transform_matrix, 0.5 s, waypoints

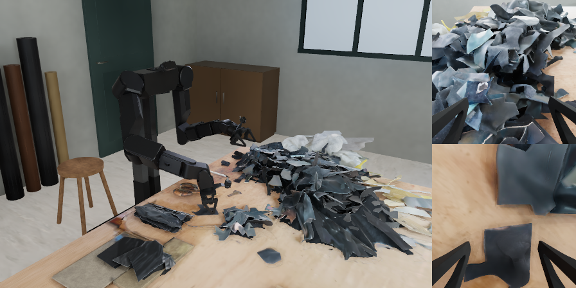R 549 -287 19, 17 12 -98, 64 -77 2, 83. L 451 219 142, 91 -4 -41, -3 -100 3, 99. Camera 1361 -1484 835, -52 78 -34, 83 55 0
right matrix: 0.753 0.636 0.170 0.549 0.625 -0.772 0.120 -0.287 0.207 0.016 -0.978 0.019; gripper: 0.083
left matrix: 0.406 -0.033 0.913 0.451 0.013 -0.999 -0.042 0.219 0.914 0.029 -0.405 0.142; gripper: 0.099

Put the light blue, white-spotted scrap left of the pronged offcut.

right matrix: 0.475 0.874 0.104 0.547 0.858 -0.486 0.165 -0.187 0.195 0.010 -0.981 0.059; gripper: 0.067
left matrix: 0.655 -0.040 0.754 0.570 0.054 -0.994 -0.099 0.268 0.753 0.105 -0.649 0.149
